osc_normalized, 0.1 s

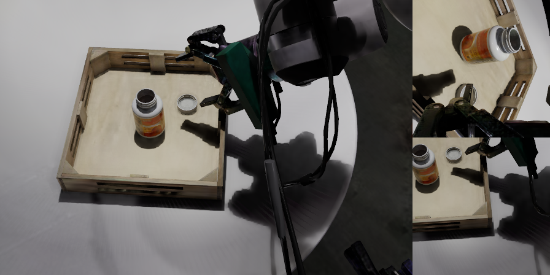R 663 -8 110, 57 54 -61, 67 12 73, 87. Camera 160 278 806, 47 -30 -83, -54 -84 0

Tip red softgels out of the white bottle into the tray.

[-0.007, 0.034, -0.004, 0.157, 0.158, -0.070, -1.00]
